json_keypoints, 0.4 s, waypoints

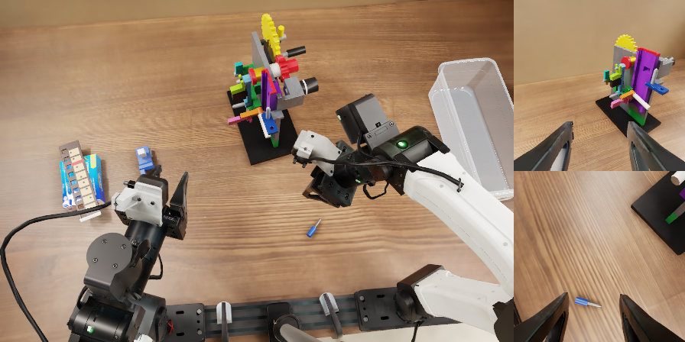R 220 -74 149, 12 50 -86, 88 -46 -14, 42. L 217 172 246, 93 -33 -14, -33 -94 0, 44. Camera -41 47 891, 37 -2 -93, -8 -100 -1
{"right": {"points": [204.8, -133.0, 252.0, 192.8, -59.4, 153.1, 246.8, -87.8, 144.6]}, "left": {"points": [104.7, 211.7, 262.5, 206.2, 141.9, 246.2, 227.4, 202.1, 246.0]}}

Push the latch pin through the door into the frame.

{"right": {"points": [182.0, -95.6, 223.9, 160.5, -65.2, 106.1, 219.1, -66.6, 109.7]}, "left": {"points": [104.7, 211.5, 262.5, 206.1, 141.5, 246.4, 227.5, 202.1, 246.1]}}
